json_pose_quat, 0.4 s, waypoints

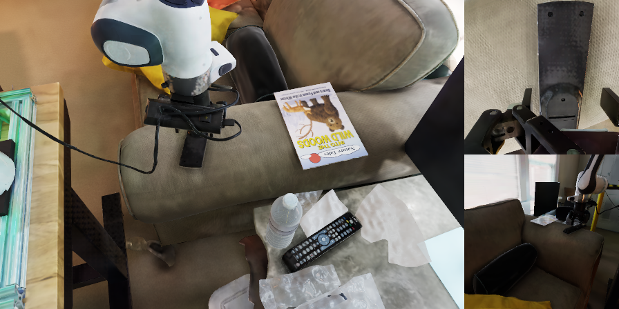R 429 35 173, 0 7 -100, -92 39 3, 74. Camera 381 -440 763, 15 54 -82, 96 -27 0
{"arm": {"position": [0.429, 0.035, 0.173], "rotation": [0.020, -0.553, 0.832, 0.031], "gripper": 0.074}}

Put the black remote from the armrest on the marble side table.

{"arm": {"position": [0.434, 0.032, 0.159], "rotation": [0.021, -0.548, 0.835, 0.030], "gripper": 0.075}}
